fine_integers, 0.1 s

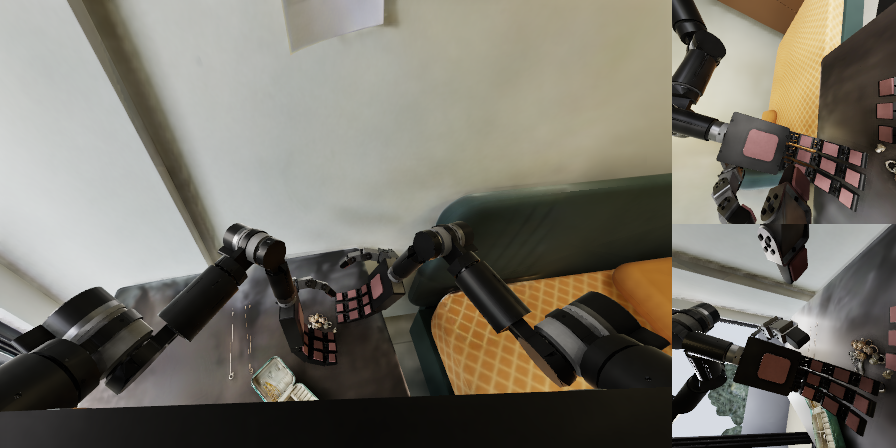R 585 -32 182, 77 55 -31, -60 45 -66, 117, tips -37 84 168, 71 208 224, 68 235 199, 63 257 169. L 500 -12 156, 72 -36 -59, 69 43 58, 117, tips -33 -91 165, 58 -219 212, 51 -241 183, 49 -259 151. Base. Camera 104 1 924, 69 -3 -73, -3 -100 1
58459,-3175,18217,-12141,14497,-1015,11700,-3664,8405,16807,7126,20777,22440,6811,23530,19946,6280,25651,16932,50014,-1212,15598,13030,17826,1911,11737,-3334,-9123,16465,5831,-21907,21202,5101,-24103,18342,4931,-25925,15124,0,0,0

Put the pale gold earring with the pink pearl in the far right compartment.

58325,-2771,17893,-12138,14494,-1025,11700,-3730,8397,16767,7124,20775,22438,6881,23473,19891,6296,25651,16930,50111,-1803,15399,13152,17818,2048,11750,-3333,-9124,16464,5915,-21941,21220,5120,-24098,18335,4945,-25909,15110,-4,2,-4
